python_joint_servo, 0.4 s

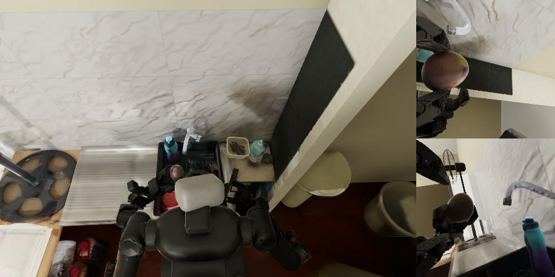R joints 22 -34 10 -150 -143 21 -30, 269 43 333, 38 93 -1, -23 9 -97, 92. L joints 33 18 12 -138 49 8 -57, 297 92 337, 38 -82 42, -92 -33 19, 68. Camera -158 -23 1375, 52 -2 -85, -4 -100 1
right.servo_j([0.376, -0.602, 0.179, -2.622, -2.493, 0.362, -0.521])
right.gripper.move(0.092)
left.servo_j([0.581, 0.315, 0.203, -2.402, 0.854, 0.139, -0.999])
left.gripper.move(0.068)

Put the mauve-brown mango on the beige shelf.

right.servo_j([0.248, -0.516, 0.328, -2.589, -2.414, 0.293, -0.588])
left.gripper.move(0.061)
